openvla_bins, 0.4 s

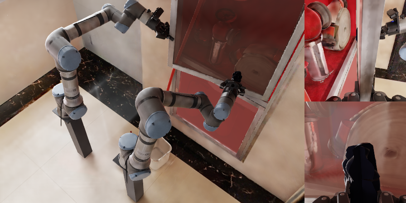R 469 -107 1641, 43 -52 74, 89 36 -27, 36. L 117 -368 1685, 79 60 13, -45 71 -54, 15. Camera 2253, 0 -61 -79

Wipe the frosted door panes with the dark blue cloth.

145 135 123 128 128 128 0 128 128 128 128 128 128 1
